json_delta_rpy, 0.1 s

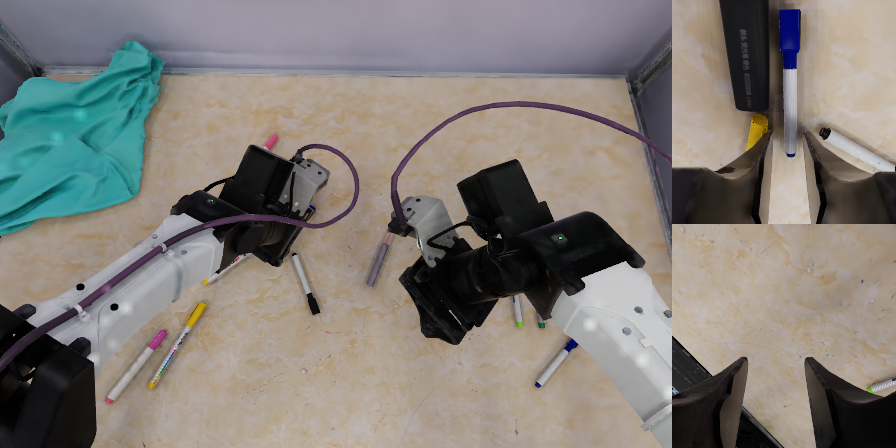R 278 -143 128, 3 45 -89, 73 -62 -28, 48. L 409 80 17, 34 -26 -91, -59 -81 1, 22. Camera 163 -17 747, 36 1 -93, 1 -100 -1

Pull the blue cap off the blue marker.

{"left": {"position": {"x": 0.2, "y": -0.6, "z": -0.2}, "grip": 0.00}}
